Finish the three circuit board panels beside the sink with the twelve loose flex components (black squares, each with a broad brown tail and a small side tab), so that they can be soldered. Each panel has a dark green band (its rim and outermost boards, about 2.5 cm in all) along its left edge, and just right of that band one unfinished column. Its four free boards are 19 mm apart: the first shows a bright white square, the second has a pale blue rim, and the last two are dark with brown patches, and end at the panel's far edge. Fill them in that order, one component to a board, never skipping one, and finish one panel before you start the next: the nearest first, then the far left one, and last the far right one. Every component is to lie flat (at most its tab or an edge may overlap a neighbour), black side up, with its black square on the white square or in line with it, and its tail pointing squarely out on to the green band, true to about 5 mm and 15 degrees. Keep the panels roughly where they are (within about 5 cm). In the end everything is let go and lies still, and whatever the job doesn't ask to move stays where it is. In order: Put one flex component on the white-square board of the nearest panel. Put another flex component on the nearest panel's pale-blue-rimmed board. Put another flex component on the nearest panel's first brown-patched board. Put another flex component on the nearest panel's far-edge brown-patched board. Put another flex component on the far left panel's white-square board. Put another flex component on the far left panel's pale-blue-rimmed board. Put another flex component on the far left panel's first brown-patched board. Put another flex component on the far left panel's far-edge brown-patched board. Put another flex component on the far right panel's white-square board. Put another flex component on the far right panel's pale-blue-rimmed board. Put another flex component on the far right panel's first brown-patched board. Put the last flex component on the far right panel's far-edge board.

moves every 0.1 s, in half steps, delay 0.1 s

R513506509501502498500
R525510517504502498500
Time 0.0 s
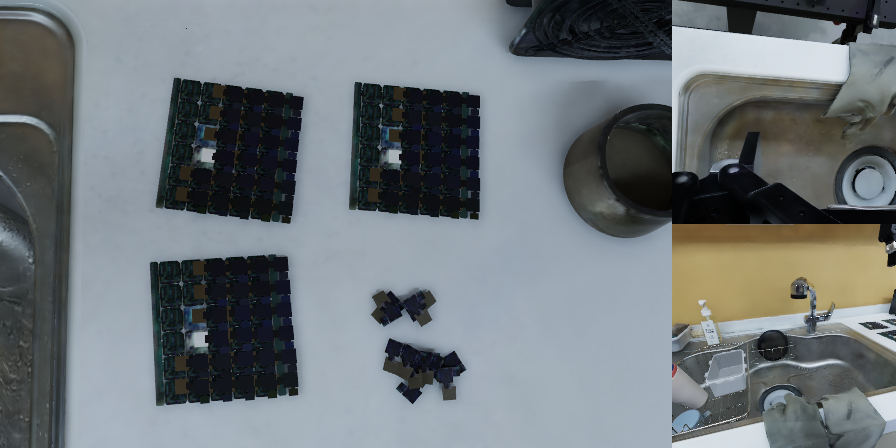C575 R437612228486594468402483492088e450533132

R548520536507502497500
R568528549509502494500
R569528548509502494500
R574528551509500494500
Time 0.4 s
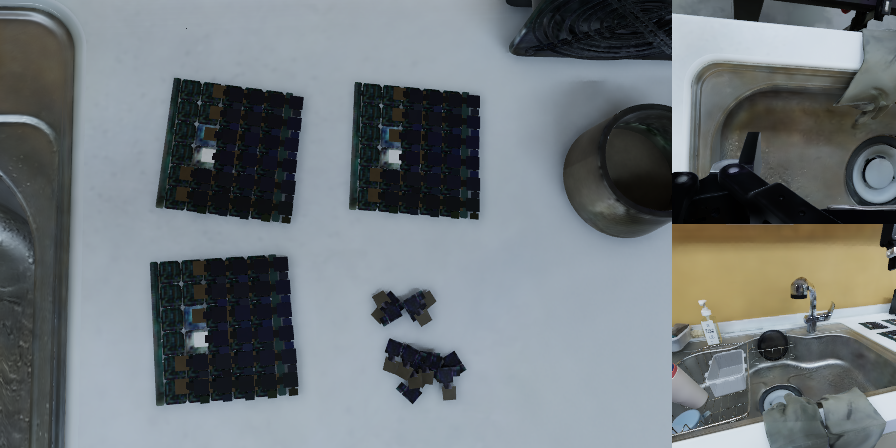C575 R444615233487595471401484493088e451533134

R576528555509500494500
R581528558510500492500
R585528563510500492500
R587528565512500494500
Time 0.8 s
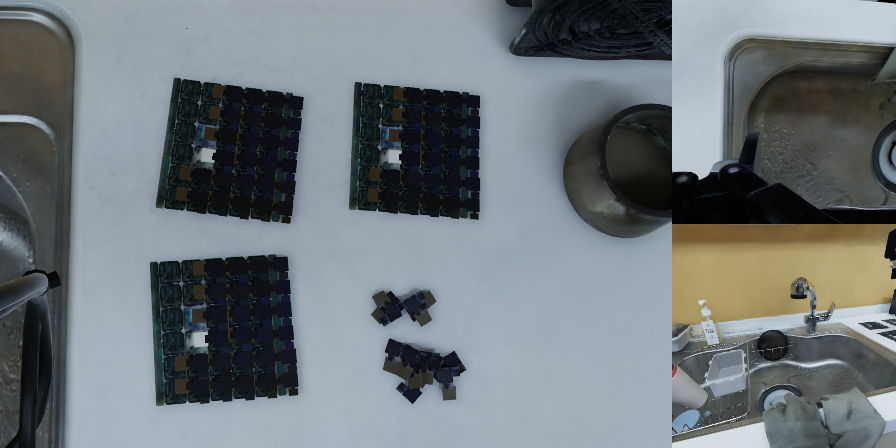C575 R454620240488596476401487494088e451533139

R585526566512498494500
R587526565510498492500
R587526567510498492500
R587526567510500492500
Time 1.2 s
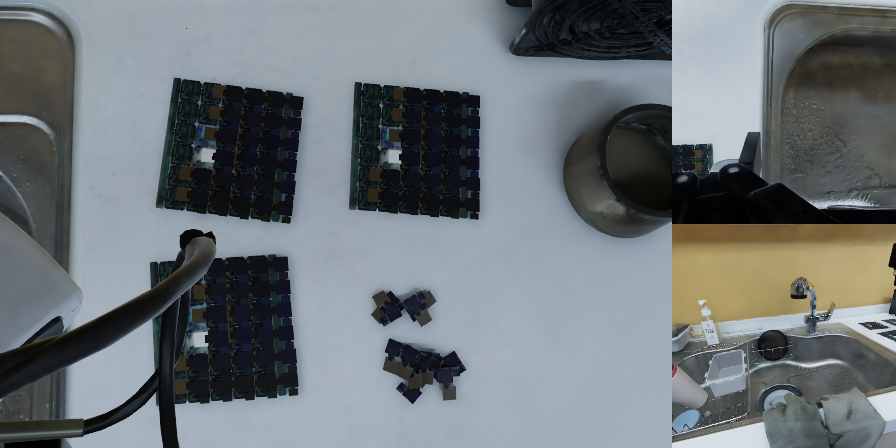C575 R465625248490598482401489495088e452533145

R587528567510500492500
R588528566510500492500
R588528566510498492500
R590528567510498492500
